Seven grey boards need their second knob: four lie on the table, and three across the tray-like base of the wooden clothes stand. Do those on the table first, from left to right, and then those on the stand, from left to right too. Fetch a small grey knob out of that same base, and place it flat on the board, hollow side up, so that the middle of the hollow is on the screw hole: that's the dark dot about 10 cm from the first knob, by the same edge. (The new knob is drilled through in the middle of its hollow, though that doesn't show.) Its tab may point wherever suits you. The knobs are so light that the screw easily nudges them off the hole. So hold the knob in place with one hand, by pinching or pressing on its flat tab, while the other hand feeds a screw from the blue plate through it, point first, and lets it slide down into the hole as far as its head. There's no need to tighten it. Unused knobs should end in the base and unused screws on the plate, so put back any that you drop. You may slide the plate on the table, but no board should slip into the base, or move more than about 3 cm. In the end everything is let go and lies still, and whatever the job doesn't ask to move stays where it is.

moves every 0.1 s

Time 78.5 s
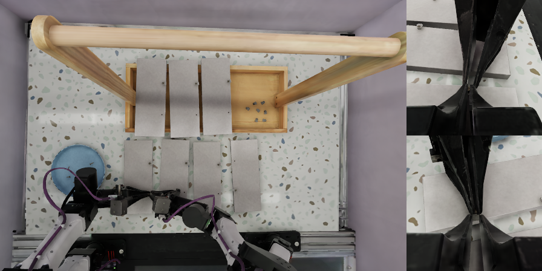C587 R468718202406527520521501598009 L466717202598517503504492400005

hold
hold
hold
L500501499
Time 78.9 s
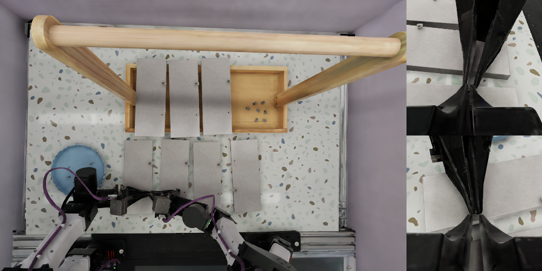C587 R468718202406527520521501598009 L466717202599517503504491400005

L501501499499500501496
L501501499499500501514
L501501499499501502510
L501501499500501502509
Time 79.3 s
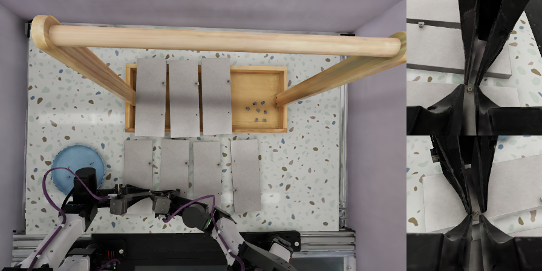C587 R468718202406527520521501598009 L466717202598518504506491401015

L501500498
L502498499
L502497499
L502497500
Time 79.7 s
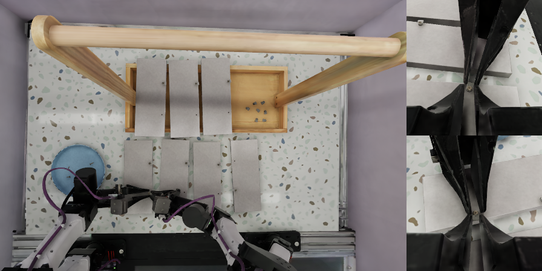C587 R468718202406527520521501598009 L466718202598519504506491401015

L501497500
L501496500
L501494501
L498491502501498499500
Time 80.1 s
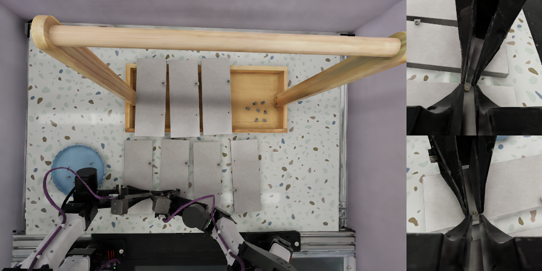C587 R468718202406527520521501598009 L466717201598519503505489401015

L495488504502497499500
L491488504502495499500
L489491502500494499500
L488494502500493499500
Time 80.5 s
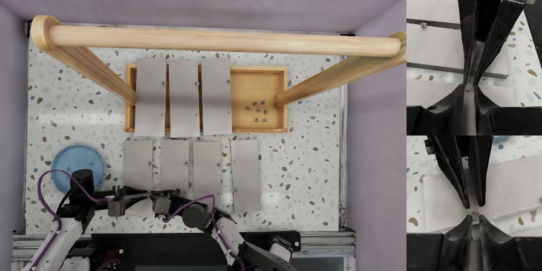C587 R468718202406527520521501598009 L464714202598519506508491401015

L489495500500494499500
L493497498500496499500
L493498496499496499500
L492499496499495499500
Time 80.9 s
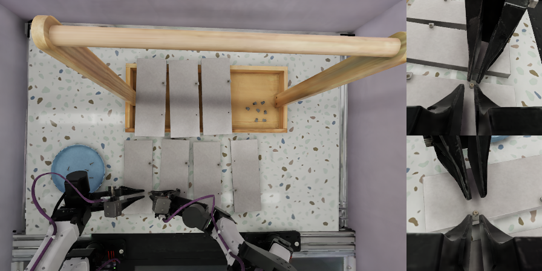C587 R468718202406527520521501598009 L462713203598519510512492401015

L493500496499496499500
L495500496499497499500
L498502496
L498502497
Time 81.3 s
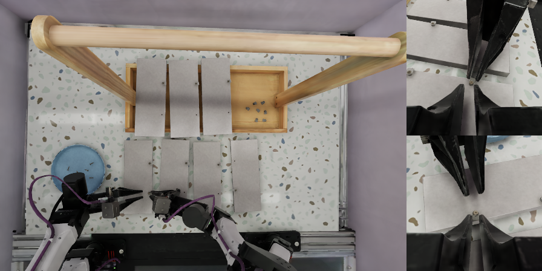C587 R468718202406527520521501598009 L461712203597519512514491401015

L498501498
L498501498
L498501498
L499501498
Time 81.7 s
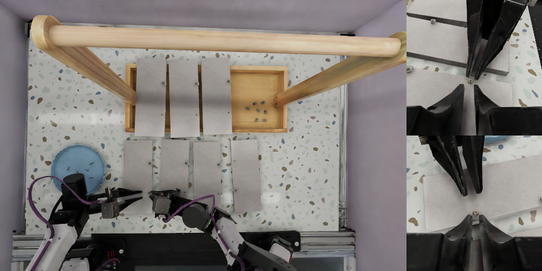C587 R468718202406527520521501598009 L461713202597519513515490402015

hold
hold
L500498501
L500498501
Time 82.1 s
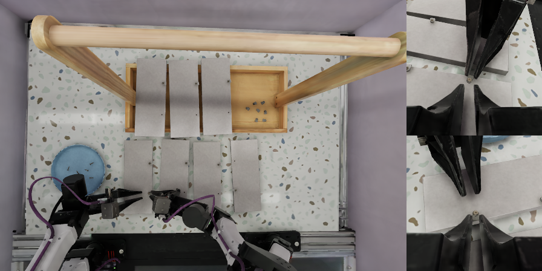C587 R468718202406527520521501598009 L461713202597520513515490402015

L501498501
L501498501
L501498501
hold
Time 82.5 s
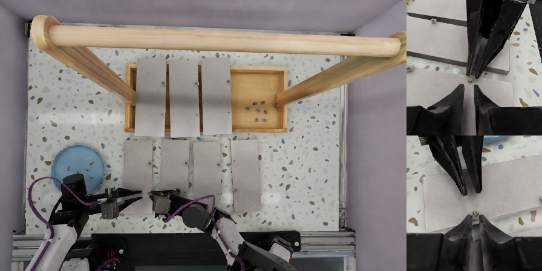C587 R468718202406527520521501598009 L461713202597519514515491402015

hold
R500500500500500501517
R500500500500500501517
R500500500500500500515
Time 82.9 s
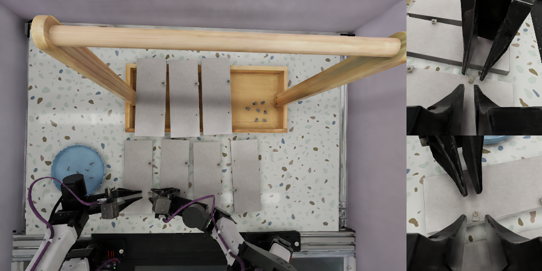C587 R468718202406526520521501598025 L461713202597519514515491402015

hold
R501502500
R500502500
R501502500
L500499500
R500501500
R501498500 L499496500
R501496500 L499493500
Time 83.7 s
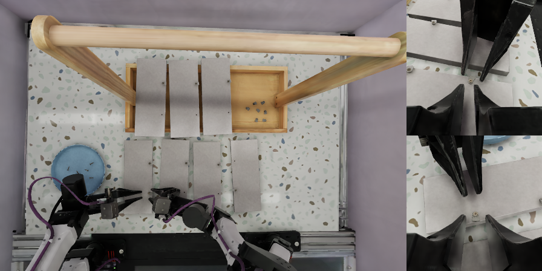C587 R468718202406526520521501598026 L461713202597519513515491402015

R503489500 L497488500
R505482499 L495482500
R506475500 L492478502
R508470501 L491476501
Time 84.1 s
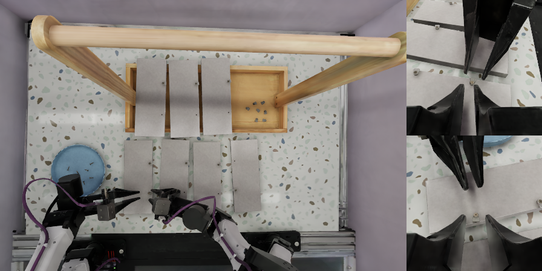C587 R468714202406526520521501598026 L459708203597519514516492402015

R510471508501502500500 L490478497497500503500
R512474514501503498500 L489480495494499505500
R511477526500505496500 L487485495491498509500
R509477534501507495500 L485492497489496513500
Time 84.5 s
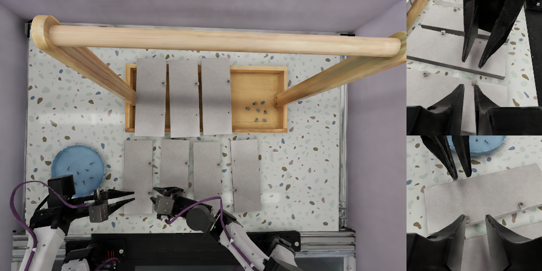C587 R471707206407527524525501597026 L456701204597521515518490402015

R505476543501508495500 L483501498486495516500
R505476545502508495500 L482506499485494517500
R506480542502507495500 L482509500484494517500
R509483542501507494500 L482509501484493517500
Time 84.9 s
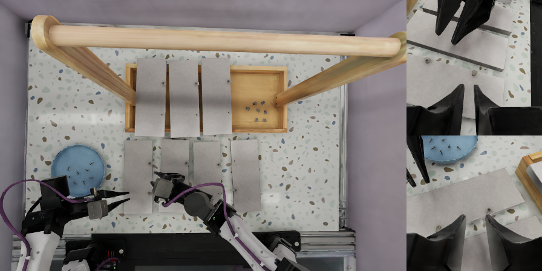C587 R473703220411531533534500594026 L453701204593533517523483404015

R510483542501507493500 L481509501483492517500
R511483543501507493500 L480508502484491517500
R514485544500508492500 L479508503484490517500
R517490543499508491500 L478508503484489517500
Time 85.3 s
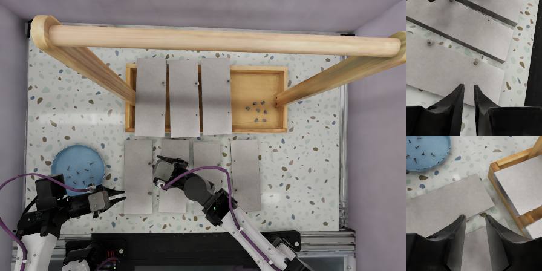C587 R476697233415535540542498591026 L449702205587546518532474409015

R519495542498508490500 L478507503484489516500
R523499542497508489500 L477506504485488516500
R525502541496508489500 L477506504485487516500
R527502539496508489500 L477506504485487516500
